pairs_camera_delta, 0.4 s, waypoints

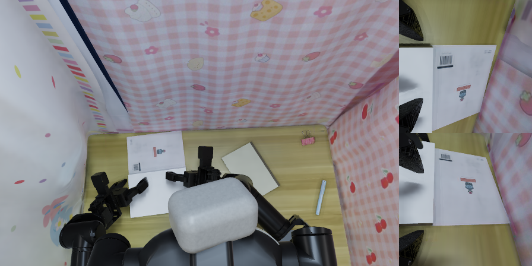R -90 158 1297, -54 -7 84, 84 3 54, 92. L -250 180 1296, 32 -40 86, 90 -14 -41, 92. Camera 1298, -1 -33 -94

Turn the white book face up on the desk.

R: position x=-5 y=+0 z=-2 rotation rx=+0.0 ry=+0.2 rz=+0.0 | L: position x=+6 y=+0 z=-1 rotation rx=-0.4 ry=-0.1 rz=+0.2
